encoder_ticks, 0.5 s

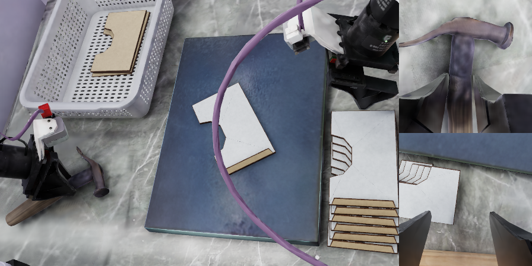R joints 8 117 101 -75 -29 -89, 378 -197 104, -8 49 -87, 99 13 -2, 73. L joints 24 90 46 -49 36 75, 231 333 25, 22 -55 -81, -79 -59 19, 30. Camera -19 -189 717, 43 33 -84, 13 -95 -30
2136,3378,3192,1199,1714,1035,73,2325,3071,2571,1494,2457,2900,30

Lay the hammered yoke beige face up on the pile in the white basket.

2136,3378,3192,1199,1714,1035,72,2047,2723,2491,1587,2316,2630,0
